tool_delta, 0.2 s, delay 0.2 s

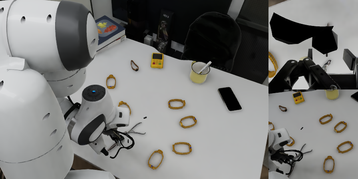R -86 872 422, 9 99 5, -70 3 71, 61. Camera 962, 0 79 62, 100 0 0

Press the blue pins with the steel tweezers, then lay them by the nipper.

R502507464497500497528
